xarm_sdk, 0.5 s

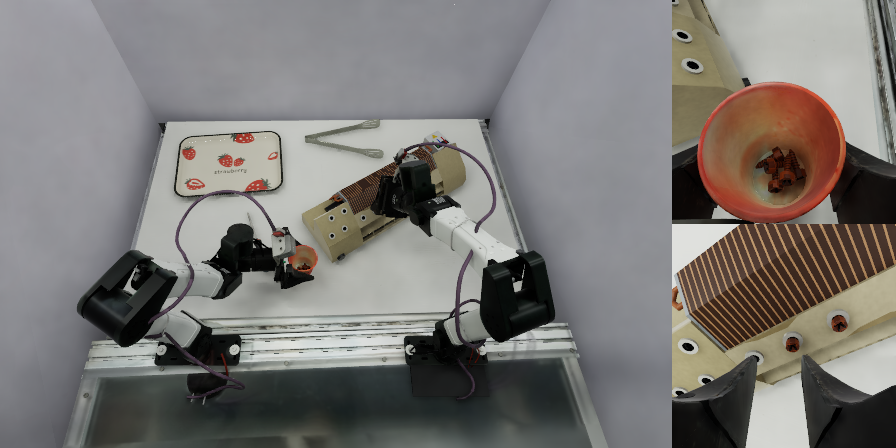R 350 -148 129, 65 34 -68, 14 -93 -33, 33. L 197 40 87, 14 -97 -22, -99 -15 1, 65. Camera -189 -6 958, 50 -3 -86, -1 -100 3
right.set_servo_cartesian([349.7, -148.1, 128.9, -153.8, -40.8, -9.6])
right.set_gripper_position(327)
left.set_servo_cartesian([197.3, 40.0, 87.2, 177.6, -77.4, -79.1])
left.set_gripper_position(640)

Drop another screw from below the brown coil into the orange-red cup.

right.set_servo_cartesian([355.6, -149.9, 102.9, -154.5, -39.1, -10.2])
right.set_gripper_position(333)
left.set_servo_cartesian([197.5, 40.0, 87.3, 177.6, -77.4, -79.0])
left.set_gripper_position(391)
